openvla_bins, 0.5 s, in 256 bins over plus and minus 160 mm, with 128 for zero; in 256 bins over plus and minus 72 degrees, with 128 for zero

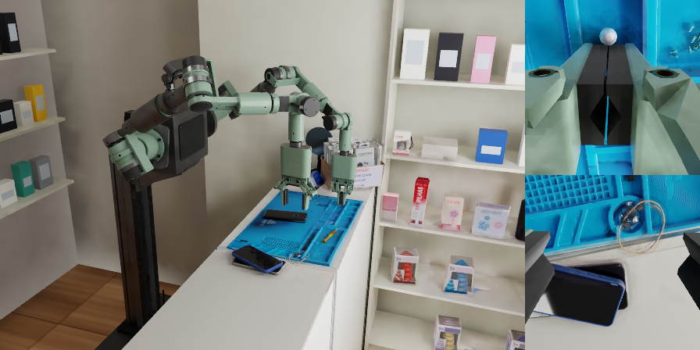R 103 95 1591, 1 94 33, 85 17 -49, 60. L 316 103 2004, 0 94 35, 90 15 -41, 1. Camera 804, 0 -94 -34

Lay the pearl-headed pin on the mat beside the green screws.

128 128 128 128 128 128 209 129 130 129 128 128 128 54
